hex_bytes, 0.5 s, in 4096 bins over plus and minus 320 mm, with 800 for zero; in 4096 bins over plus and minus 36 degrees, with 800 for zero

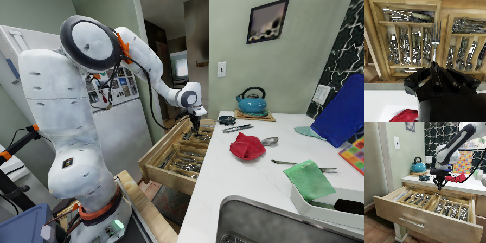R 60 397 644, 1 100 0, 41 0 91, 10. Camera 396, -4 41 91, 100 10 0

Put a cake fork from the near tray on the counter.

58B73F59E7D97DC7E5FFE
